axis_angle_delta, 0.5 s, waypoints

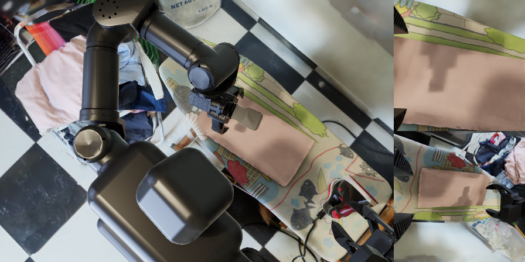R 276 -300 343, 22 61 -76, 91 15 39, 52. L 333 69 113, 29 -19 -94, -93 -30 -23, 94. Camera 77 -18 1221, 12 11 -99, 69 -73 0

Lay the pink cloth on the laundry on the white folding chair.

right position: 0.0 0.0 0.0; rotation: -0.60 0.76 -0.26 0.1; gripper: 5.2
left position: -3.6 -4.6 -0.2; rotation: -0.07 0.47 -0.88 6.7
